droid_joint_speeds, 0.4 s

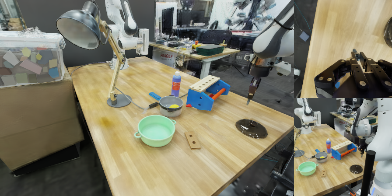R joints -15 17 -11 -140 6 155 -44, 420 -223 87, -4 0 -100, -19 98 0, 17. Camera 228 597 449, 69 -52 -50, -60 -80 0

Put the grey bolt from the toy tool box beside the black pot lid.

[-0.04, 0.08, 0.05, 0.02, 0.04, 0.07, -0.02, 1.00]
